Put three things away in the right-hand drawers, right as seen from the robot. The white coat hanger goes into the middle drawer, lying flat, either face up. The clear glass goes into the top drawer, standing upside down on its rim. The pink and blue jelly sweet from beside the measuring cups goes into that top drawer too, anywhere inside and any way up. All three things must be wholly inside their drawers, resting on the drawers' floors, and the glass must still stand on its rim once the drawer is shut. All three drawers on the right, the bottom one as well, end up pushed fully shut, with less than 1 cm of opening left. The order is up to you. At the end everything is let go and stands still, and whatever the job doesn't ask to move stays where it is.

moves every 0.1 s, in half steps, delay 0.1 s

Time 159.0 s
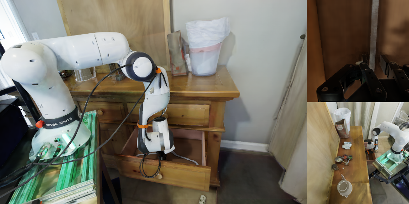C527 R494702413499600498525502597030e477534399

R497366497506498506500
R496322495511496513500e545320401
R492292488514494518500
R490276476516492524500
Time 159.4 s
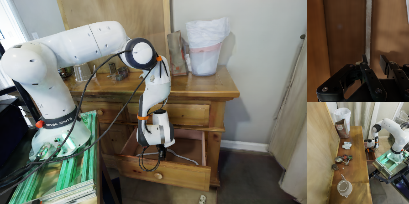C527 R495687415497600500525500597030e480521396

R493294446517482526506
R491318423515472527505
R498374379513452525518
R507424348512438523514
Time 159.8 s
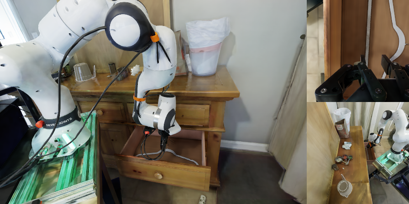C527 R496659407485599505518497598037e482496365

R518468332513430521525
R530496330518426517515
R536526360531432505520
R544552391542440494513e454572374
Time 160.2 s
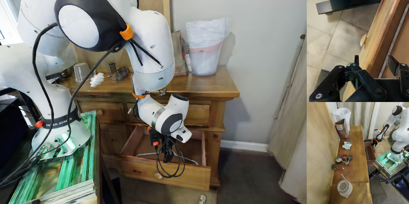C527 R496653381473596502485493599061e474491339

R540588443561454482505e440624357
R536616482578464474500
R540620518580478469500
R546616537578488468500
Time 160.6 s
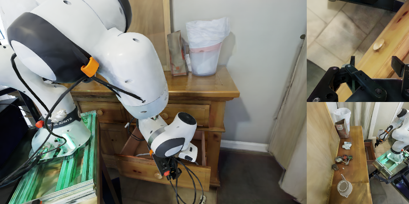C527 R496661370473594519459471586070e466501322

R557586551556496473500
R563558557537502479500
R566534558520502485500e506568511
R565518557509502489500e530536532
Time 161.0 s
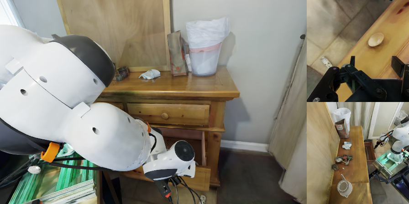C527 R496672376479588543453452574070e456521309

R567510569507496483500
R569508587506492475500
R573508613510482461500
R575510631515474449500e554542568
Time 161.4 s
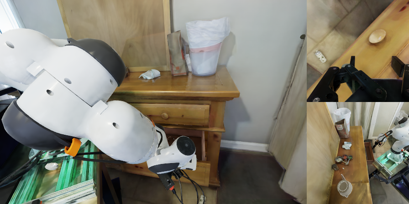C527 R501672386481588545447453570070e461523314

R573512646517464437500e556552581
R570512656521458430500
R567514659520452426500
R566514657522450425500e550576614
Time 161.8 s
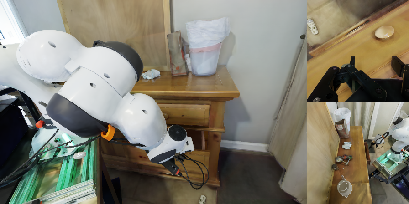C527 R508671407496587549424466555070e470527325

R565516653520452428500
R568516648517456431500
R564516631514468447500
R560518613510480459500
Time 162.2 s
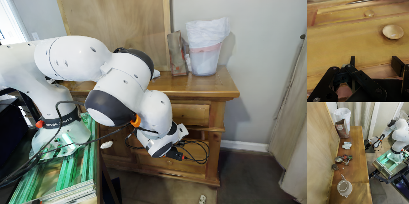C527 R513671429509581558406488531070e477533341

R556516587508490472500e509552584
R554514567506498479500
R548512550504500486500
R544510538504502488500
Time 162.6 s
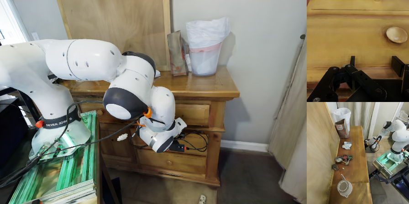C527 R516672443513579560403497524070e480537353

R542508531505502490500
R538508525505504490500
R538506525506504492500e493528517
R537506528504504492500
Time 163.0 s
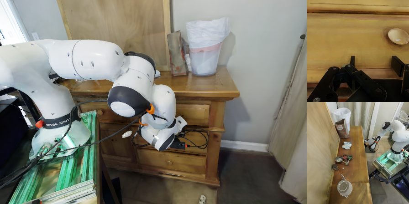C527 R518673447513579560403499523070e480538358

R537504528504504492500
R535506529503502491500e496524518
R532504521503502491500e493524511
R530504515503502491500
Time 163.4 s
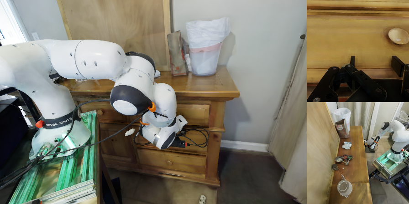C527 R519673449513579560403498524070e481539360

R527500517506502492500
R524498515506500492500
R524498515506500492500
R524498515506500492500
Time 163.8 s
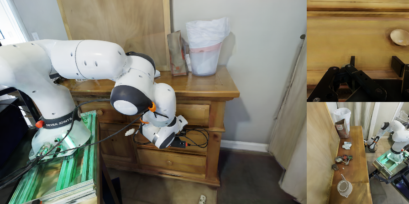C527 R520674449514579559403499524070e481539361

R524498515506500492500
R524498515506500492500
R518480484506500492505
R509462451506500492505
R502446417506500492507
R497434387504500492500
R491428370502500493508
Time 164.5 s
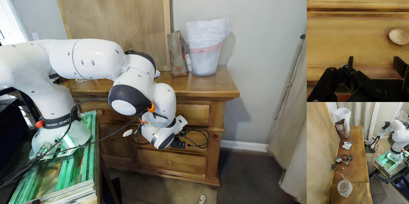C527 R519670445515578561403499525077e480536356

R486424368502498493505
R481422372502498493508
R480422376503496495500
R487442410e461452399
